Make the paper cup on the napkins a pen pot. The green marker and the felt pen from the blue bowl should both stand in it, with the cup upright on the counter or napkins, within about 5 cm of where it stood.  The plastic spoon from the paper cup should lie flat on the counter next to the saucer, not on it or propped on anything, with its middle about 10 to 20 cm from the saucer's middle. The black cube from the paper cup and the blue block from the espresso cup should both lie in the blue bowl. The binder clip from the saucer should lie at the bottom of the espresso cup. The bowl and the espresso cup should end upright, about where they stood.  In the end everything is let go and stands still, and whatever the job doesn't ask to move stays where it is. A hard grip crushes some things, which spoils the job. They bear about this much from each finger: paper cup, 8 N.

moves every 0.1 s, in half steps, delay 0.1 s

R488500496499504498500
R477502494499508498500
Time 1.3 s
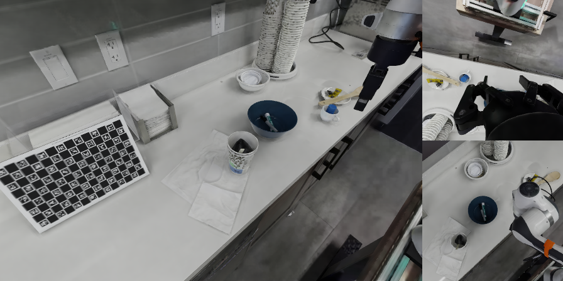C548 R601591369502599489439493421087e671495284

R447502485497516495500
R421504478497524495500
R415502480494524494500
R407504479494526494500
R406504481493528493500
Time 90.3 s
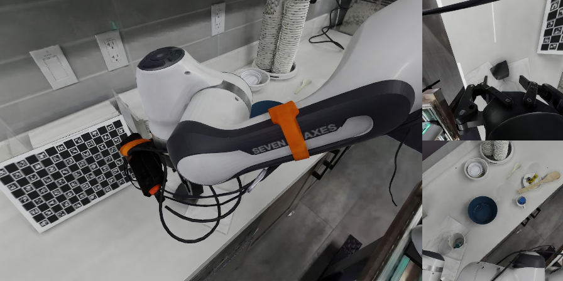C548 R482624326501600501444500583087e594524300

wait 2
R496502498
R496502498
R494502499
R496502501
R496502501
R496502501
R496510501
R496518501
R497542499
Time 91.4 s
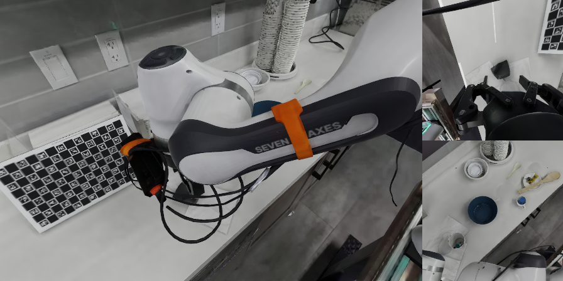C548 R482624326501600501444500583087e594523300

R497558499
R496560501
R494558502
R492552503
R491544504
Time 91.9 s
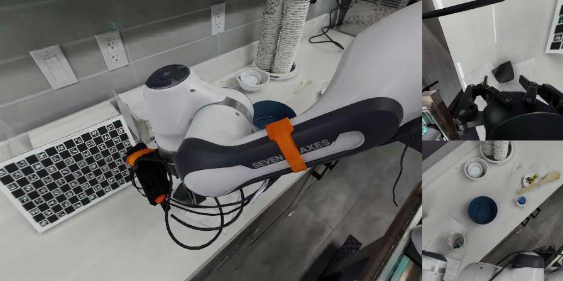C548 R483633325501600501444500583087e593525300

R489536502
R489532502
R491528501
R491528501
R491528501
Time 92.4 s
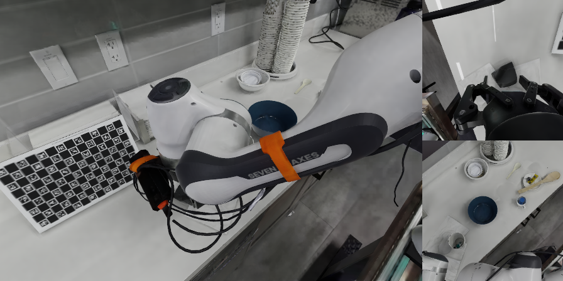C548 R483637325501600502444499583087e592527300

R491526501
R490522499
R490516499
R490512499
R489510502
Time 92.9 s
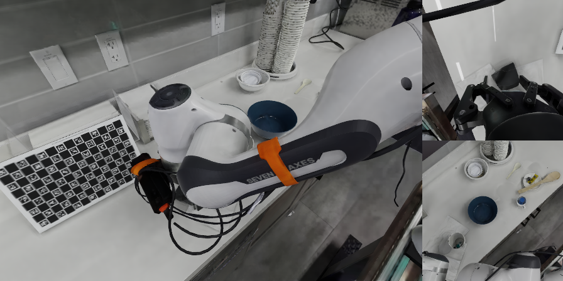C548 R483639325501600502444499583087e591528300

R489510502497500502460
R491510501497500502460
R492508503497500502460
R492504503498500501460
R494500502498500501460
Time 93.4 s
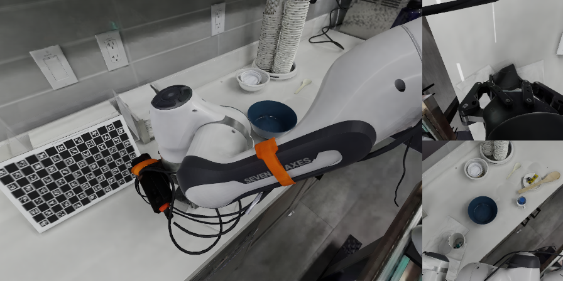C548 R483641325500600500444500583056e591528300

R496500501500500500460
R496502501500500500460
R496502501500500500460
hold
hold
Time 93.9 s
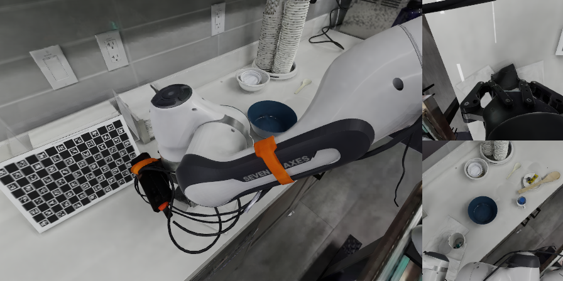C548 R482640325500600500444500583055e591528300

hold
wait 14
R504494499
R504486499
R508462504
R514438510
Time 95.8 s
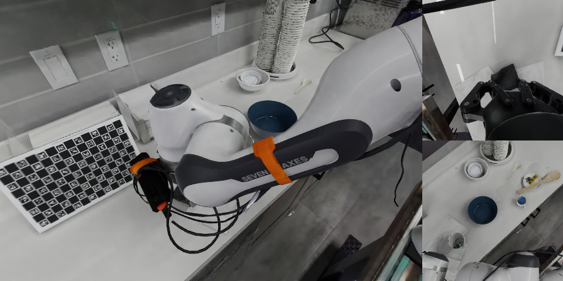C548 R481640326500600500444500583055e591528301

R528402525
R542370539
R560344554
R555372543
R568372546
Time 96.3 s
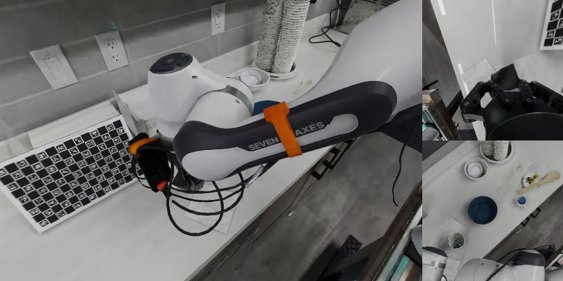C548 R483626331500600499445501583055e595523302

R577374548
R585364557
R592356564
R577390548
R581392550
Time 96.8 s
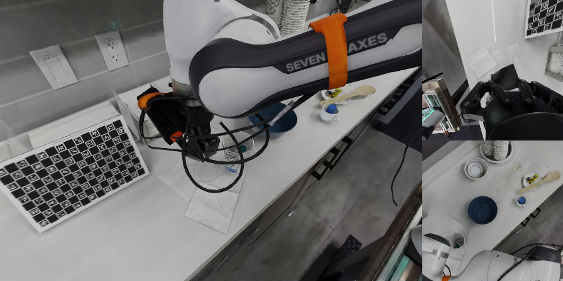C548 R492605340499600498445502583055e604514305

R583420553506498498490
R588436562506498498490
R586450561506498498490
R591472565
R592488567
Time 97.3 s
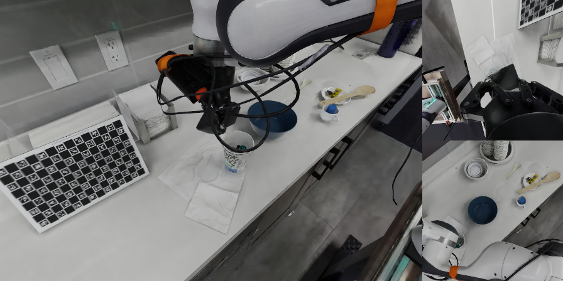C548 R503592352500600498444501583055e613507307

R596500569
R578500554
R574502554506500501490
R575502556507498503490
R581506564508498504490
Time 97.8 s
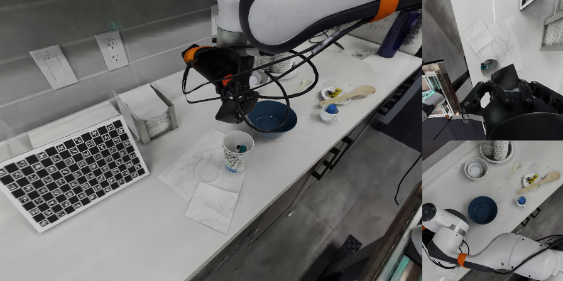C548 R514595361502600497445504583055e618505309

R571502556508498504490
R573502557508498504490
R575502559508498504490
R581506564508498504490
R571502554507498503490
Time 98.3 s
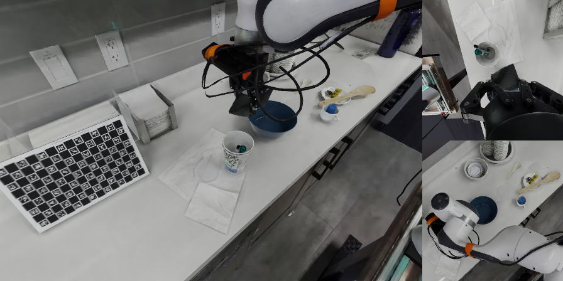C548 R525599373502600497444503583055e622503312

R571510554507498503490
R571516554507498503490
R573524557508498504490
R560516544508498504490
R556526538508498504490
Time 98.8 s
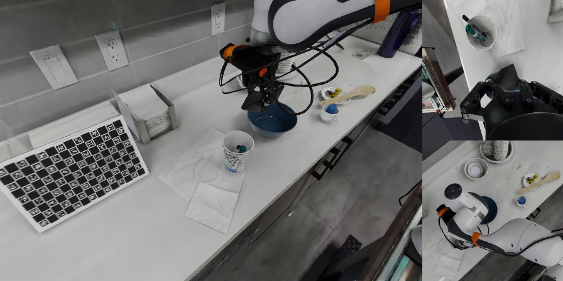C548 R536604384502600497444503583055e624502314

R552538535505498504490
R553552537505498504490
R543540529505500504490
R537550531505500504490
R531558530505500504490
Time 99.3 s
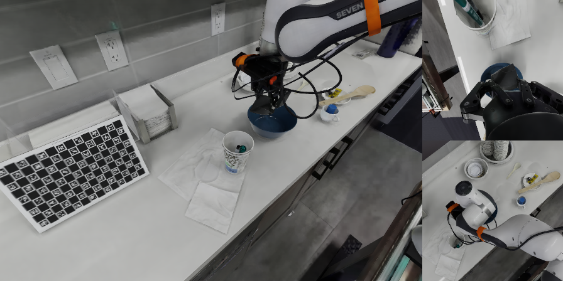C548 R543613390503600498444503583055e624503316

R533570531503500505490
R526558526503500505490
R524558525503500505490
R519554521506500506490
R517550518504500507490
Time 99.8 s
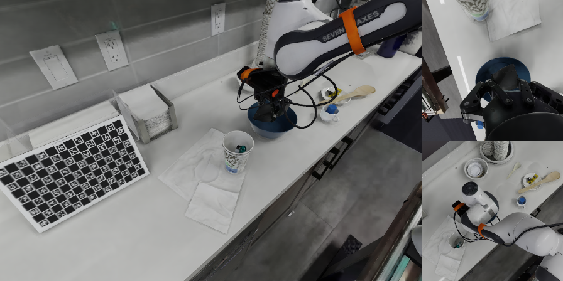C548 R548626394503600498444503583055e621505319

R514542515503500505490
R510534512503500505490
R507526510503500505490
R503520505503500505490
R502516503503498505490
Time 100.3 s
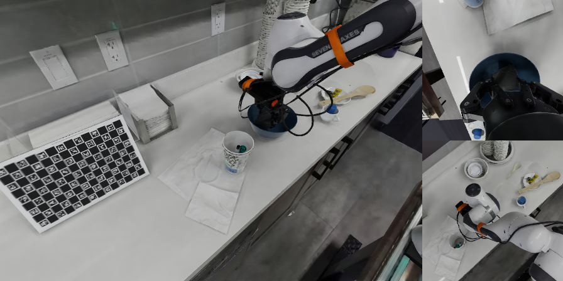C548 R550634396503600498444503583055e618508321

R501512502506498506490
R502508503506500506490
R503508501504500507490
R503508501503500505490
R503504501503500505490
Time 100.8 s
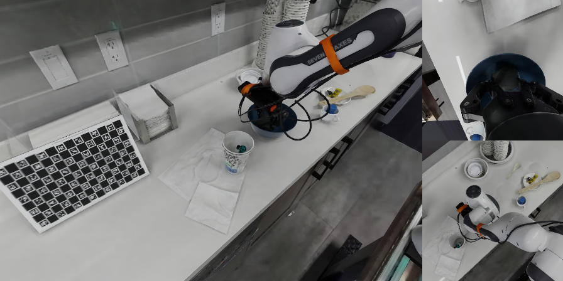C548 R549638396503600499444503583055e616509321

R502500503503500505490
R502496503503500505490
R502494503503500505490
R502494503503500505490
R501494502503500505519
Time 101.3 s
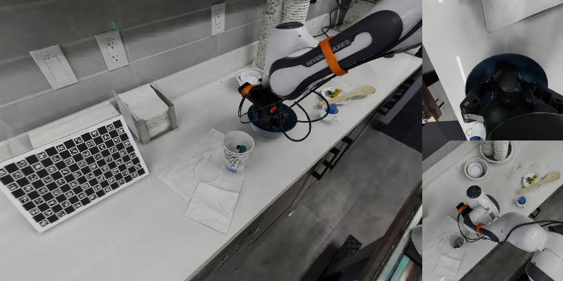C548 R550639396502600498444503583055e615510322

R503494501503500505519
R503494498502500503519
R504492495501498502512
R503490493
R503490493
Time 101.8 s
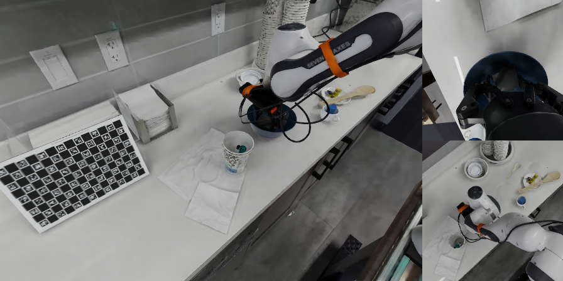C548 R549639397501600500444500583074e616509322

R502492496
R503496498
hold
hold
hold
